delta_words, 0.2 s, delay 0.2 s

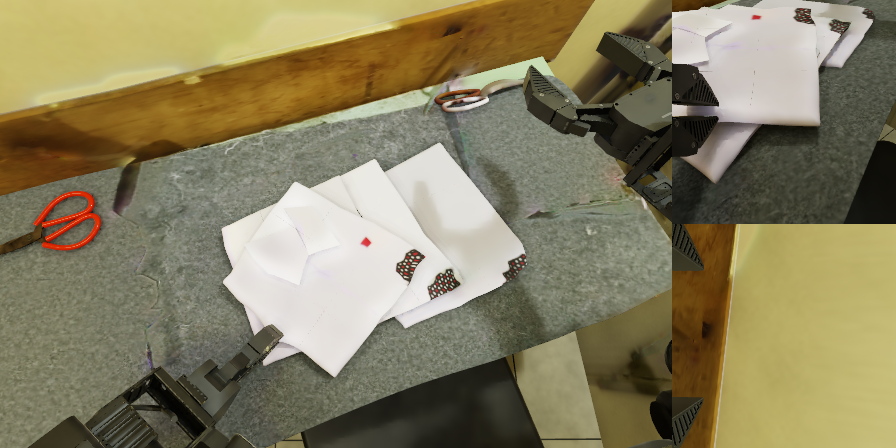R 285 438 377, -41 25 88, 90 -3 43, 108. L -103 665 26, 44 71 55, -45 70 -55, 9. Camera 718, 0 95 30, 100 0 0

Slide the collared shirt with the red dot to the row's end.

L left 17 down 1 near 2 cw 3 close 9
